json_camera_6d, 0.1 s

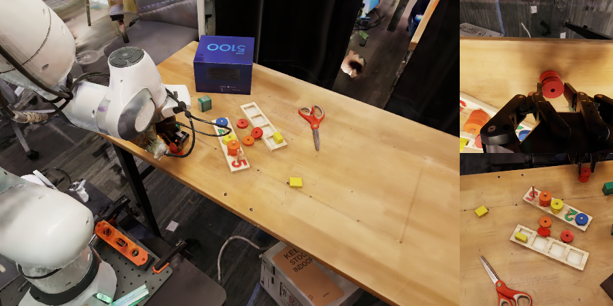R -155 -24 904, 13 49 86, -84 -41 36, 35. Camera 698, 0 -67 -75
{"arm": {"position": [-0.155, -0.024, 0.904], "rotation": [-0.533, 0.766, -0.360, -0.837, -0.414, 0.358], "gripper": 0.035}}

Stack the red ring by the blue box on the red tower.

{"arm": {"position": [-0.155, -0.024, 0.904], "rotation": [-0.533, 0.766, -0.360, -0.837, -0.414, 0.358], "gripper": 0.058}}
